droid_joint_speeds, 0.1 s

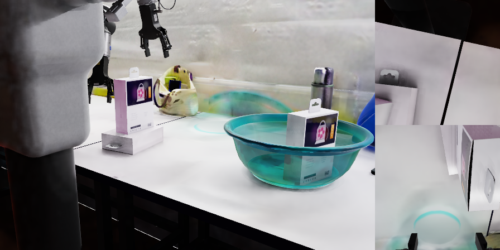R joints 130 5 -117 -88 24 -15 69, 407 52 288, 26 0 -96, 5 100 1, 69. L joints -113 53 134 -92 -18 -49 -70, 339 246 137, -30 -19 -94, -29 95 -10, 69. Camera -368 -654 333, 77 59 -25, 61 -80 0

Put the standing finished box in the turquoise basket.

[0.01, -0.48, 0.17, -0.01, 0.14, 0.32, 0.00, 0.01, 0.00, 0.00, 0.00, 0.00, 0.00, 0.00, 0.00, 0.00]
